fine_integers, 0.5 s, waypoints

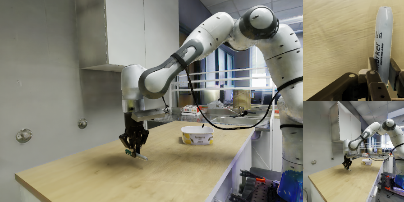R 529 295 44, -1 0 -100, 22 98 0, 18. Camera 69 810 295, 59 -81 -6, -81 -58 -4
52910,29504,4449,-3461,-31119,-18,1761

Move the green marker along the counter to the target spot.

53902,30534,1664,-3526,-31231,44,2
